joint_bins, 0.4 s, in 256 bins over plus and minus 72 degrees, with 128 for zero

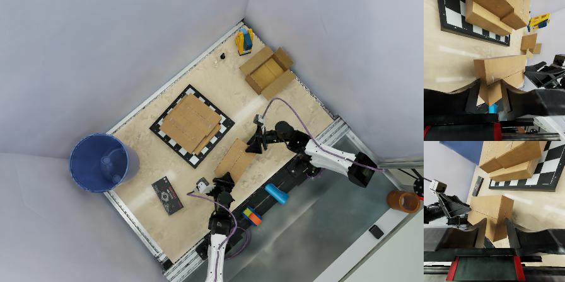R joints 17 59 25 7 -33 33, 244 -113 149, 55 74 -39, 36 -63 -69, 48. L joints -49 59 33 -11 -12 -66, 210 65 139, 66 -45 -60, 11 -74 67, 48. Camera 276 84 1353, 8 -7 -99, -66 -75 0

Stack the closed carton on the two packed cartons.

125 147 166 117 126 127 143 149 145 164 116 150 141 141
